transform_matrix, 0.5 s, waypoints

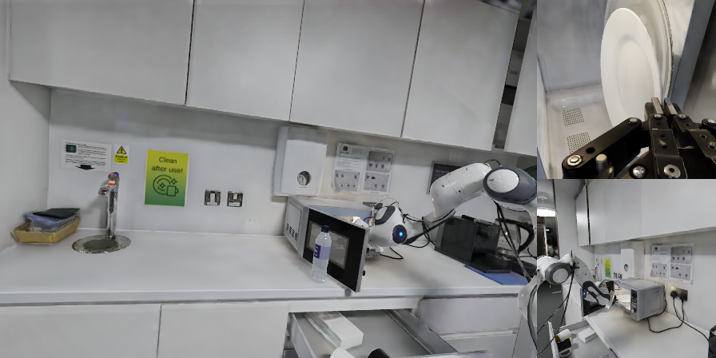R 747 25 101, 90 -8 -42, -42 7 -91, 5. Camera -114 973 488, 86 -51 -10, -50 -86 12
matrix: -0.102 -0.416 0.904 0.747 -0.994 0.066 -0.082 0.025 -0.025 -0.907 -0.420 0.101; gripper: 0.005

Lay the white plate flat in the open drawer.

matrix: -0.350 -0.384 0.855 0.603 -0.915 0.335 -0.224 0.012 -0.201 -0.860 -0.468 0.120; gripper: 0.000
